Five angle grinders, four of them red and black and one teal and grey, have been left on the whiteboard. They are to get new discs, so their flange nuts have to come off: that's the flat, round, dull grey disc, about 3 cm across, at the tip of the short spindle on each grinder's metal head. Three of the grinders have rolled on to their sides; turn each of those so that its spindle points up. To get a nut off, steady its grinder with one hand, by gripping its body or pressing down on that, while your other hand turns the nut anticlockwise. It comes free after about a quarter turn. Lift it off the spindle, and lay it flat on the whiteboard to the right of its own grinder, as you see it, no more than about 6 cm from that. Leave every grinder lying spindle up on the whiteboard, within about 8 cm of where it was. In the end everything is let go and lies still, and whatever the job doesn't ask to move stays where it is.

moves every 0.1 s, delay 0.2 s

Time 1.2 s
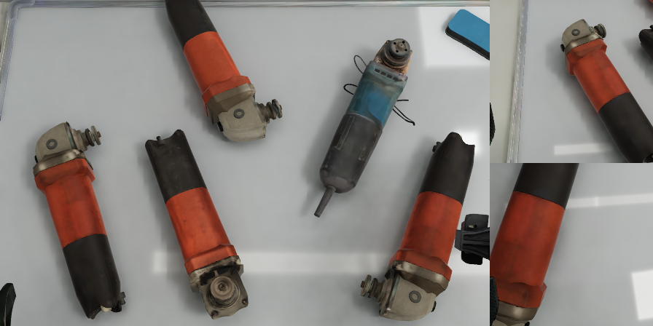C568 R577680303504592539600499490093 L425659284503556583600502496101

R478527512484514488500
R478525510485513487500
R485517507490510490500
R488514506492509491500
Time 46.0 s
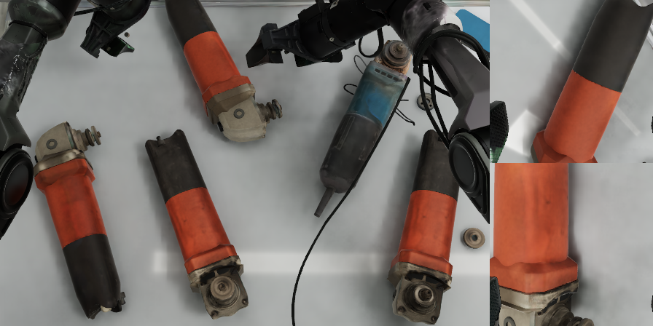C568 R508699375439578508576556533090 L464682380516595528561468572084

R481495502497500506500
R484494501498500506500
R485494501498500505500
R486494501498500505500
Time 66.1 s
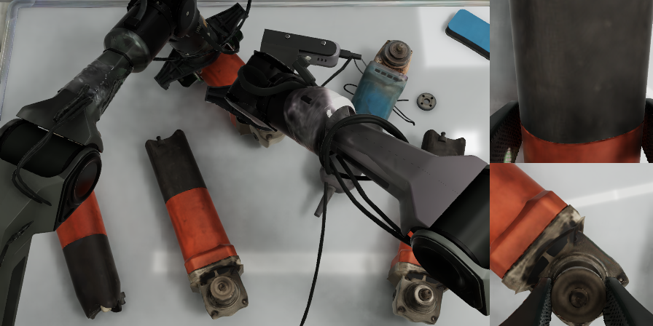C568 R509696351507593535598500479030 L487712381522595522576469557066

R499499500501472500490
R499499500501471500490
R498499500501472500490
R498499500501472500490
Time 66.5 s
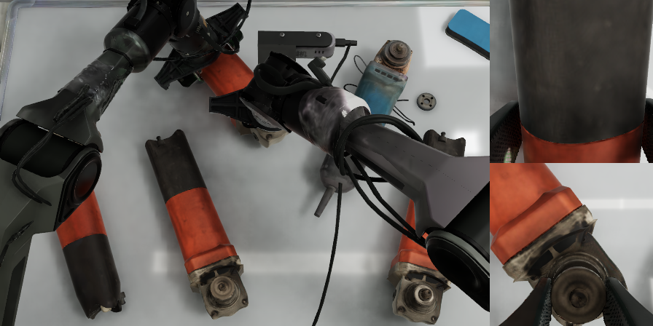C568 R509696352499593536600500502030 L487712381522595522576469557066

R498499500501472500490
R498499500501472500490
R498499500501472500490
R498499500502472501490
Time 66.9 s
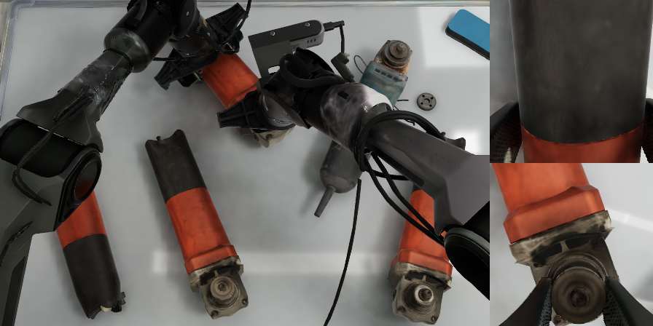C568 R508696352489594533595500531030 L487712381522595522576469557066

R498499500502473501490
R498499500502473501490
R498499500501473501490
R498499500501473501490
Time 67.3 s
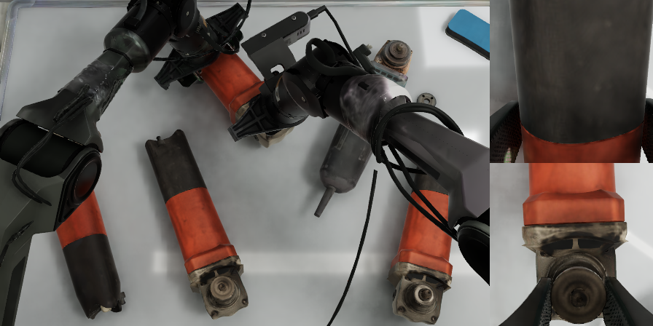C568 R508696352480594528581500558030 L487712381522595522576469557066

R498499500501473501490
R498499500501474501490
R498500499500474500490
R498499499500474500490
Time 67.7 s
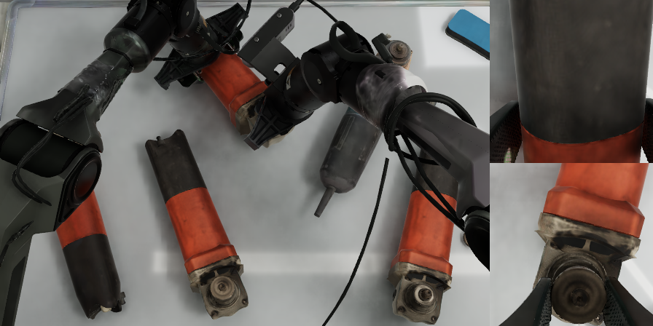C568 R508695352472593522561500580030 L487712381522595522576469557066

R498500499500473500490
R498499499500473501490
R498498499500474501490
R498497499500475501490
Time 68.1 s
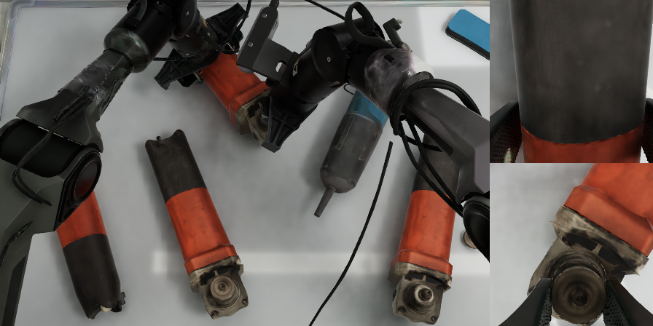C568 R508695352467594513536500593030 L487712381522595522576469557066

R498496498500476501490
R498492498500483501490
R498489499499491501490
R498490499499497501490
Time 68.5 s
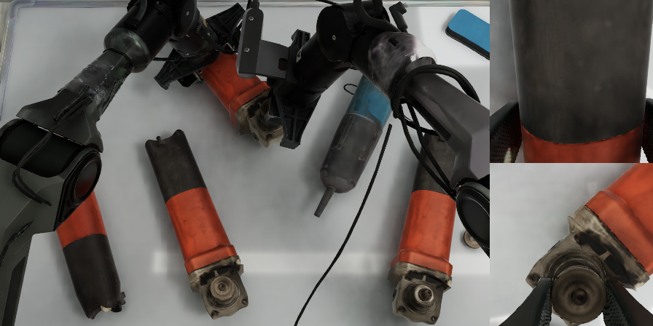C568 R508694352465594504509500600030 L487712381522595522576469557066

R498491499
R498492499
R498490499
R498488499
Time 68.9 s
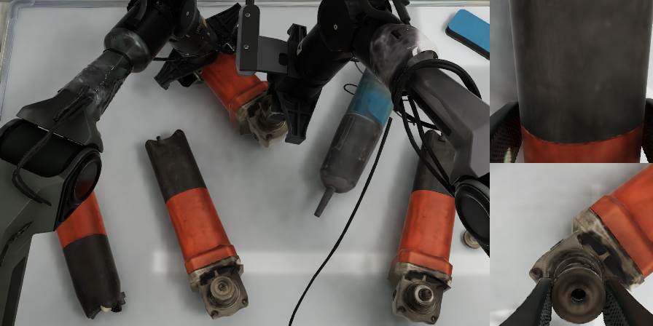C568 R507692352465593502504500600030 L487712381522595522576469557066

R498488499
R499490499
R499492500
R498493500
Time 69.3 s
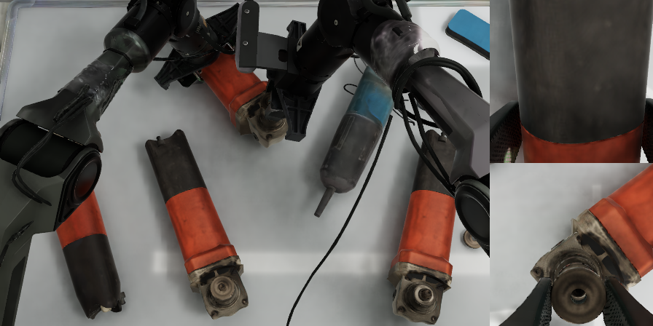C568 R507690352464593501504500600030 L487712381522595522576469557066

R498493500
R498494500
R499494500
R499494500
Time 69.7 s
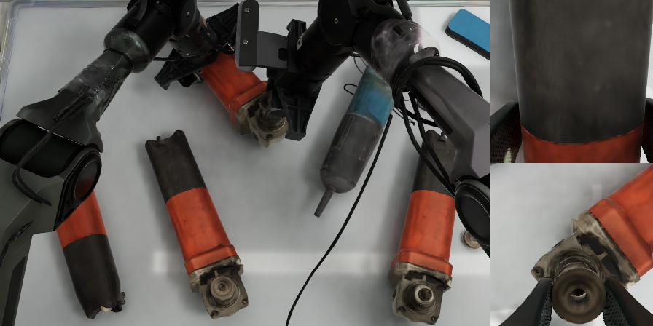C568 R507690352464593501504500600030 L487712381522595522576469557066

R499495500
R499497500
hold
hold
hold
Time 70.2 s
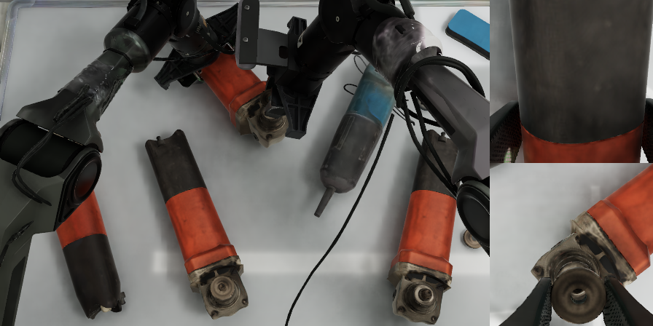C568 R507688352464593502504500600030 L487712381522595522576469557066

R507498506501500501490 L498491498500500500523
R514496512 L495482495500500500523
R522498520503499502490 L492473489500500500519
R526502526504498502490 L489470484
R523516527502497501490 L486474476
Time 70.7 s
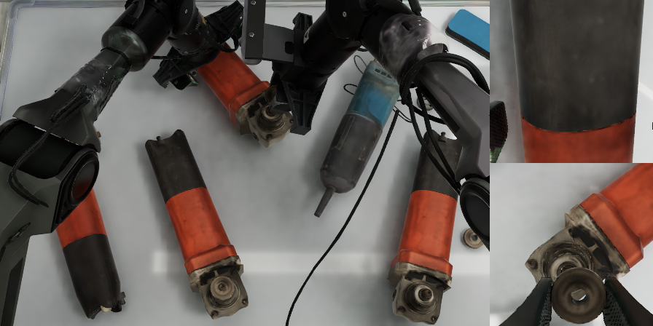C568 R510688354463593503505499600030 L487708381522595523576468557086

R519528527500497499490 L484478470
R511529518499497499490 L487486476498500501500
R507535515498496499490 L488487477
R504538516498496499490 L489486475
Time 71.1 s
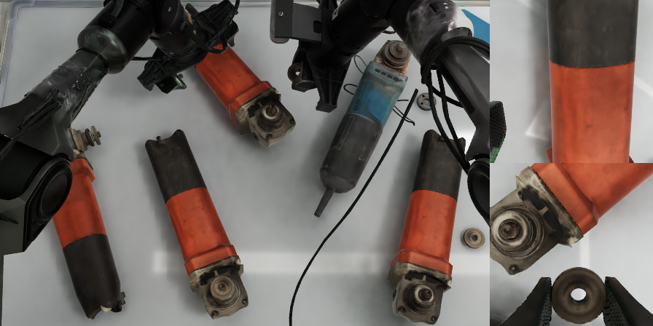C568 R517690363462592505504496600030 L483699373522595522576469557087

R503538516498496499490 L489486474
R500539513498497499490 L490486475
R498537510499497499490 L491487477
R495533508 L492489479
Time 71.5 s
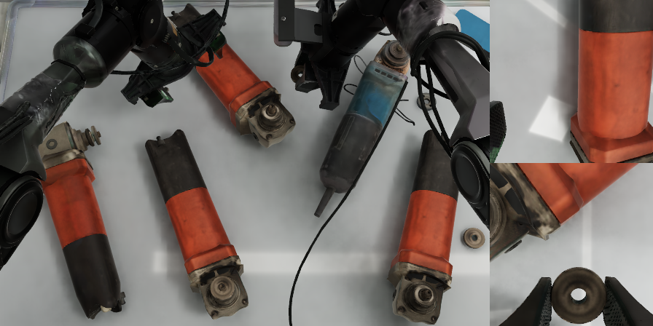C568 R519701368463593502501498600030 L479693365522595522576470557087

R495529507 L493491482
R496520506 L496495489
R496517505500498500490 L497497490
R497516503 L498498491
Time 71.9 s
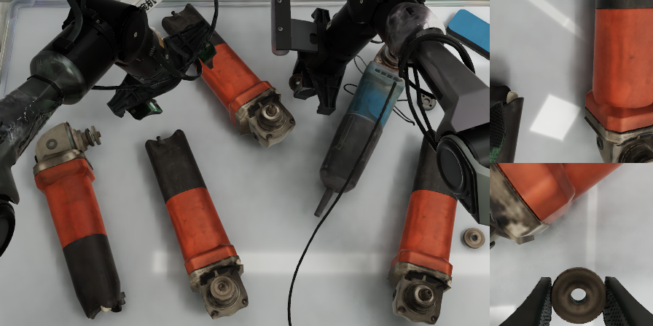C568 R519710370464593500499500600030 L476689358522595522576469557087

R497517502 L497498491
R498517500 L497498492
R498517501 L497498493
R498515502 L498498494
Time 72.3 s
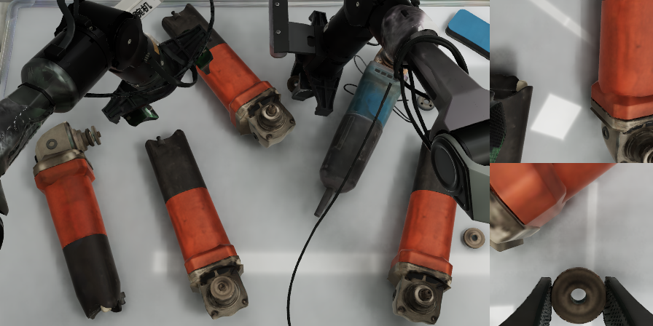C568 R518713371464593499498500600030 L475687355522595522577469556087

R498515501 L499500496
R498515501 L500501498
R498512501 L500502499
R499511500 L500502499
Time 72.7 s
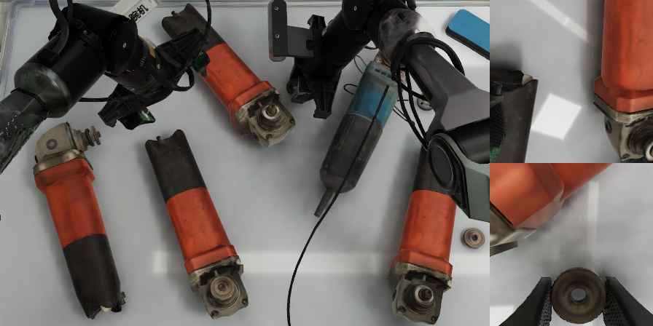C568 R518715371464593499498500600030 L475686354522595522577469556087

R499509499 L500502499
R499508499
R499508499500499500514
R499508499500499500514
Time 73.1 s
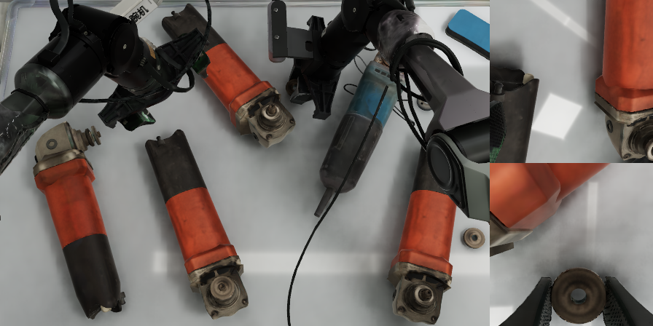C568 R518716371464593500498500600030 L475687354522595522577469556087

R499508498499499500512
R500507498
R500505498
R500502499
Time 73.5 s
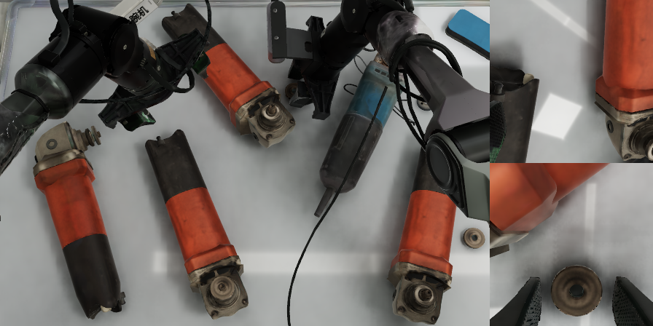C568 R517717371464593500498499600042 L475687354522595522577469556087

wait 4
R501487499500503499500 L500502496498501501500
R502474498499507498500 L500504491496503501500
R506463491498511497500 L500507487495504501500
R510456484497512495500 L500509483494505501500
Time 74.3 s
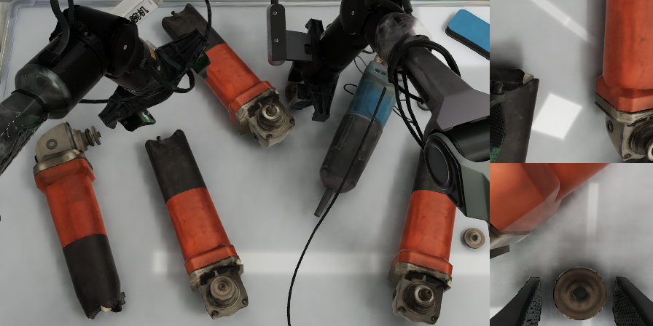C568 R517717371464593499499500600042 L475687354522595522577469556087

R513456479497513494500 L500510481493506502500
R510470484498509495500 L500506485495505502500
R507475478497510495500 L501505485495505502500
R506476471496511495500 L500506483495505501500
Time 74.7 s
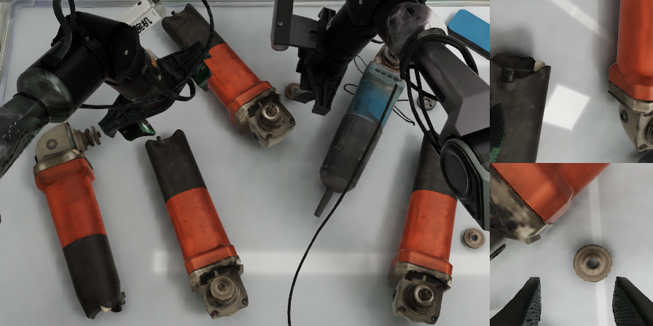C568 R520705368467594502512502599042 L475689350522596517579472555087

R506473464495513494500 L500508481494506501500
R500475462495514494508 L500508480493506501500
R495478460495514493508 L500508480493506502500
R491483458495515493505 L501508480493506502500
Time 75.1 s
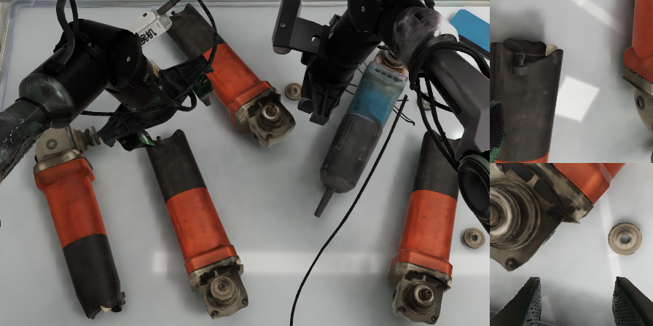C568 R521697359472596501523506597044 L475691345522597511582475552087

R494488469497511494500 L500506485494505502500
R493490470498511495500 L500506485494505501500
R491491467498512495500 L500507484494505501500
R488490462498514495500 L500509481494506501500
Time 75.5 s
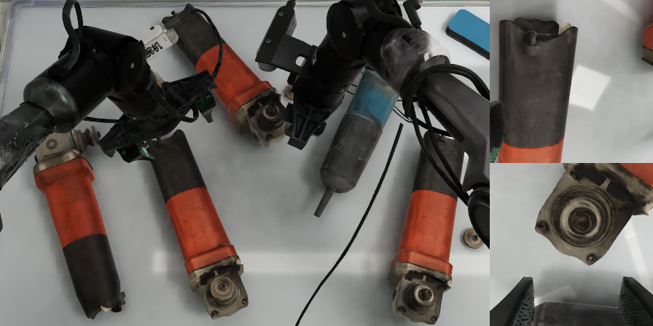C568 R517693347477597499537509592050 L476693341521598505584479550087

R490491471499511496500 L500507485495505501500
R489492473500511497500 L499506485494505502500
R488492470500512497500 L500506485494505502500
R486492465500514497500 L500507482494505502500
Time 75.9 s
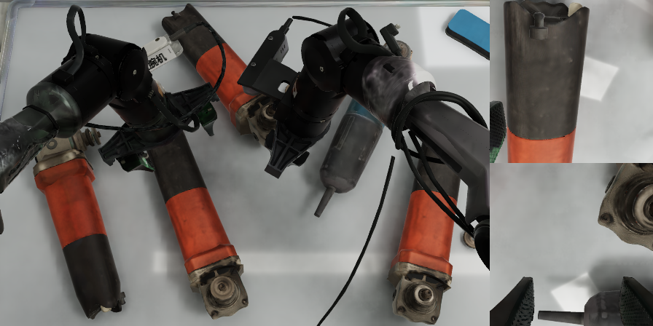C568 R513691335482598498548511587050 L476695337521598501586481547087

R488493474501511498500 L500507485494504501500
R488493474502511498500 L499507485494505501500
R488493472502512497500 L499507484494505501500
R486493466502515497500 L499509482493505502500
